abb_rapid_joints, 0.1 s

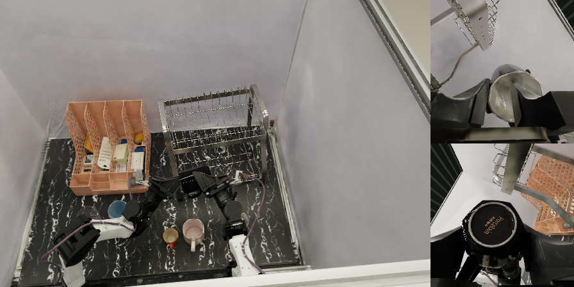R joints 8 50 25 43 -18 85, 297 -175 344, 85 43 29, 35 -6 -94, 78. L joints -51 107 54 80 -6 -66, 304 -112 323, 62 -63 47, -56 6 83, 33. Camera -320 -183 1419, 57 -5 -82, -8 -100 0
T_ROB_R: MoveAbsJ [7.7,50.2,24.8,43.5,-17.7,84.7], vmax, fine, tool0;
T_ROB_R: g_MoveTo 78.1;
T_ROB_L: MoveAbsJ [-51.3,106.6,53.9,80.0,-6.3,-66.4], vmax, fine, tool0;
T_ROB_L: g_MoveTo 33.3;

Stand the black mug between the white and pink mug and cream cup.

T_ROB_R: g_MoveTo 37.5;
T_ROB_L: MoveAbsJ [-51.7,108.7,54.1,80.2,-6.2,-65.4], vmax, fine, tool0;
T_ROB_L: g_MoveTo 34.0;
